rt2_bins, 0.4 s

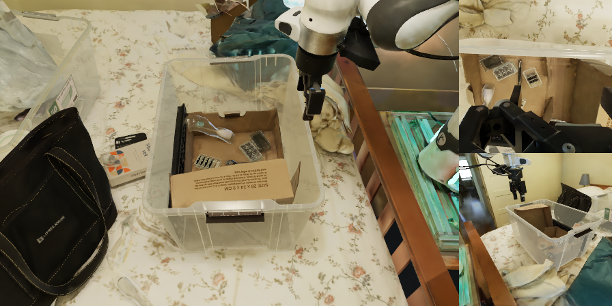R 452 49 352, 1 -8 -100, -5 100 -8, 86. Camera 601 669 908, 2 -65 -76, -100 -3 0

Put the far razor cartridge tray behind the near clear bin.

0 194 96 110 132 112 101 30
